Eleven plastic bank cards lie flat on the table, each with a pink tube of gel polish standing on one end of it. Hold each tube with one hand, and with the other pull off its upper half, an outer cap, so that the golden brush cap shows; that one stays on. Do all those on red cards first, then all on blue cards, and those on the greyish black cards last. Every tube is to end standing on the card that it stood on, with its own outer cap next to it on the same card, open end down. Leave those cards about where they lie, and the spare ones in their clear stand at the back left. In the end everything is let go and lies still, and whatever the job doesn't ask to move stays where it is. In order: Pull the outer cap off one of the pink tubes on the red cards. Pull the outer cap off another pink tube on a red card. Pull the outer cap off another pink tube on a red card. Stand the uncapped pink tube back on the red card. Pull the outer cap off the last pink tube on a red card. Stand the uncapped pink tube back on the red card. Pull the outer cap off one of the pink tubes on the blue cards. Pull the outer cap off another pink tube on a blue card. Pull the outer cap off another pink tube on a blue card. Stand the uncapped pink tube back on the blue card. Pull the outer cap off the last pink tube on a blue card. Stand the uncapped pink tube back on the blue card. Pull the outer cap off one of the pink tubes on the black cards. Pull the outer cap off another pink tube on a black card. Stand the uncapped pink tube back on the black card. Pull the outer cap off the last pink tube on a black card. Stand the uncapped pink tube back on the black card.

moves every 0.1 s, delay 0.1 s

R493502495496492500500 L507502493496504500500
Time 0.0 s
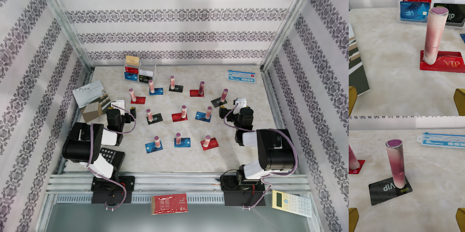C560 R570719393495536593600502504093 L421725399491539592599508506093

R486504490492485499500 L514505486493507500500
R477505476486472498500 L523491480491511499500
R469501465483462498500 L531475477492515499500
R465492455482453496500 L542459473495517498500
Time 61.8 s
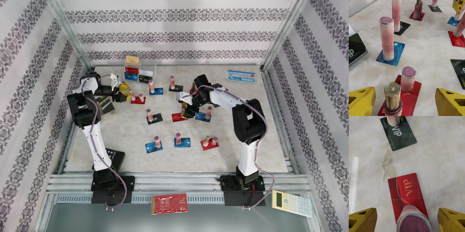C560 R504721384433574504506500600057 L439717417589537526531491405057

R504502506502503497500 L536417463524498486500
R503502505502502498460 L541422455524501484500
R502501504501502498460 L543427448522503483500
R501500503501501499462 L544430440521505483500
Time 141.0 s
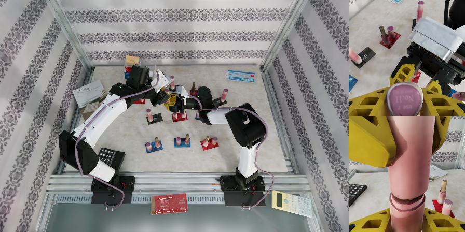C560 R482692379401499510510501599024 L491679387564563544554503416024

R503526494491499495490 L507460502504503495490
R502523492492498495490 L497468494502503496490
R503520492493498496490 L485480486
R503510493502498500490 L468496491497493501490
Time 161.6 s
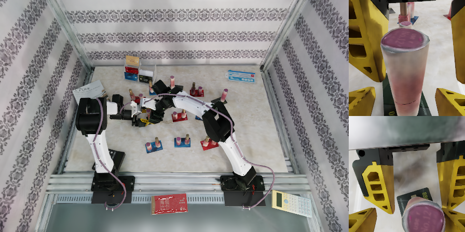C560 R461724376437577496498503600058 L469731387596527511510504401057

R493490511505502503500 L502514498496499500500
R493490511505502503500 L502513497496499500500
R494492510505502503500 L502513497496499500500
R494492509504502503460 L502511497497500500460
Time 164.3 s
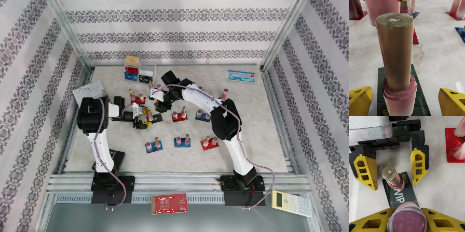C560 R471719385435576501503501600024 L470735385595528511511500401063

R499540492500496502490 L469486485493501500500
R503539487497496499490 L458480488492501500500
R501525488498497498490 L457470514494492507500
R497511491500497498490 L462462534495484513500
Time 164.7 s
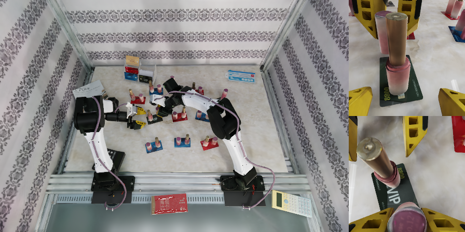C560 R471729385433575502503500600024 L460733384595530511513496401063

R497506492501497499490 L478449554496477517500
R499506493 L490433574499471519500
R502507496 L497430585501466519500
R503507496 L501437587501462517500
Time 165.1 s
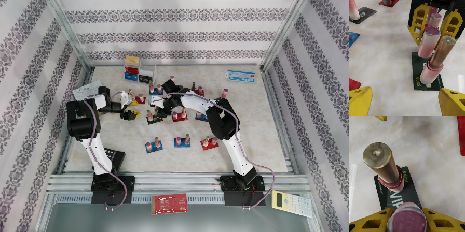C560 R469729384433574502501499600024 L452723398585547525532494405063

R504513496 L506457583497458515495
R504519496 L508471580495454514495
R504519496 L515473571497455511500
R505519494499499497490 L518476565499457509500
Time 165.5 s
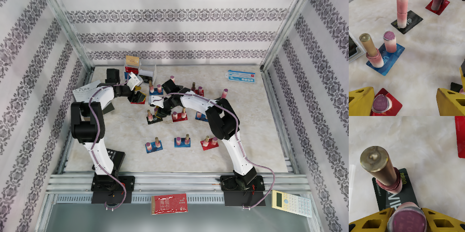C560 R469729385432573503501497600024 L457715418563563545561497421059

R507518493498499496490 L517480552500464506500
R507516492498499496490 L515480543502470504500
R507516493498499496490 L513471532505481500500
R507516493498499496490 L514464524508491497500
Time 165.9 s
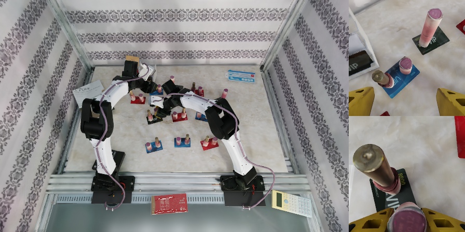C560 R468730385432573503501497600024 L465713429543570557579500439059

R506514493498499497490 L508468519508495496500
R505510495 L503476516507496497500
R502505498 L500482514506496498500
L499483513506496498500
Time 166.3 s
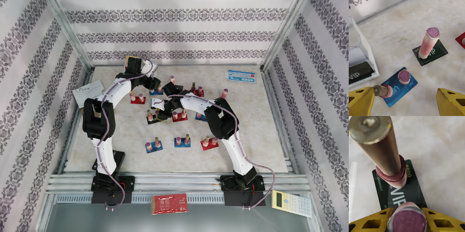C560 R470734383434575501501500600024 L468709432542569559582500442059

L499483513506497498500
L499483513506497499500
L500483513506498499500
L500486511505498499500
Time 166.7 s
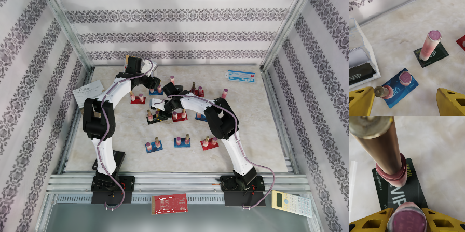C560 R470734383434575501500499600024 L468707433541568561582500443059

L500493507503499499500
L500498504
L500500503
L500499502
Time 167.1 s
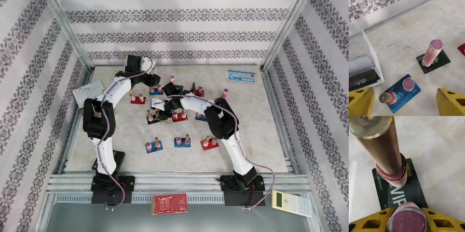C560 R470734383434575501500499600024 L468705435541566563583501445059

L500498501
L500498501
L500498500
hold
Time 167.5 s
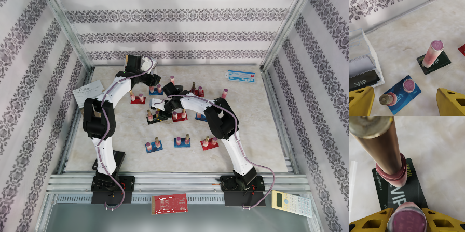C560 R470734383434575501500499600024 L468704435541565563583501445059

hold
R500499500500500500536
R500499500500500500536
R500499500500500500528
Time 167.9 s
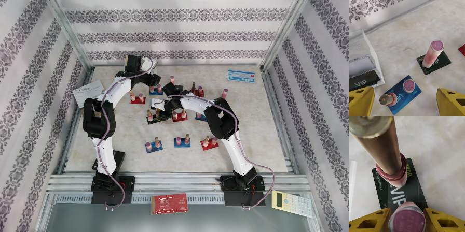C560 R470734383434575501500499600043 L468704435541565564583501445059

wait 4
R503483500
R506467500
R511445499500499504500 L505506500501499500500
R517426498500498508500 L511514500502497500500
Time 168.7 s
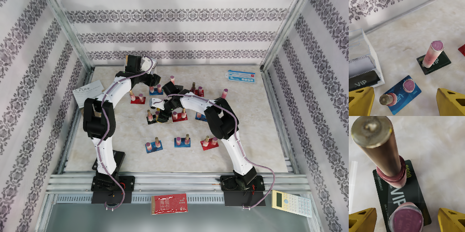C560 R470732383435576500500500600058 L468704435541565564583501445059

R529411496502500522500 L528525497502497500500
R539400499505502536500 L542537491500497500500
R556407496506504542500 L546538496499499500500
R559416496506504544500 L541538506498500500500
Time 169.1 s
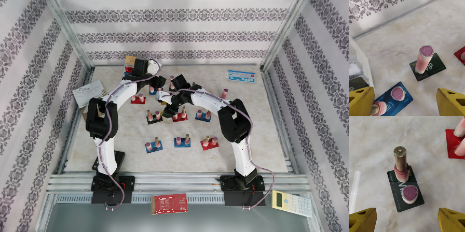C560 R483711382421561504504498600058 L480709434542563566583503444059

R559424493507502543500 L522533512497499500500
R560427489508500542500 L510523514498499501500
R560429485510500540500 L501508511
R561430482512499537500 L500500508
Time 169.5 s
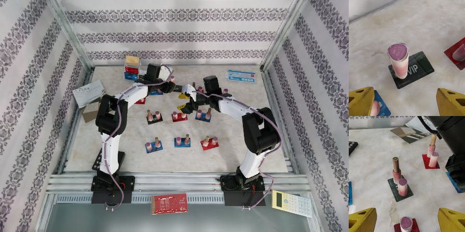C560 R501699383406533514515499599058 L487718435543566562582501443059

R551444486510500531500 L499501505
R542457490508500525500 L498504503
R510471499507502517500 L498505503
R485484507506504511500 L498505503
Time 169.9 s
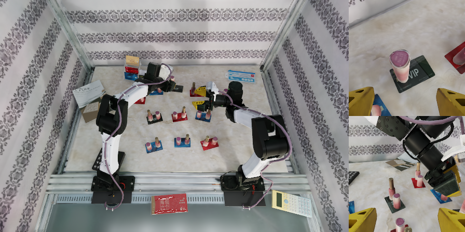C560 R517687383403504522522498597058 L488717436543565563582502443059

R476499504501502505500 L498505503
R478506499498500502500 L498505502
R492500501 L499503501
R499496503500503501500
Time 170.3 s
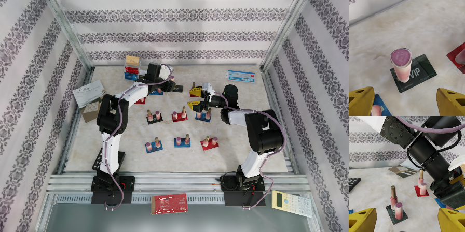C560 R510688382402499519519499598058 L487718436542565563582502443059

R502494504501504502500
R502494503501503502500
R502494503501503502500
R501495503500503501500
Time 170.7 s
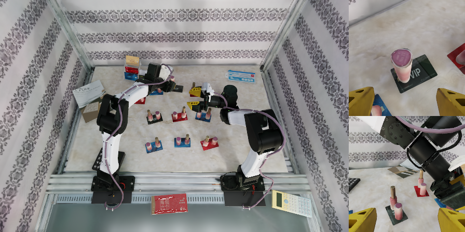C560 R510688383402499520520499598058 L487718436542565563582502443059

R501496502
R501497501
R501498500
R501498499
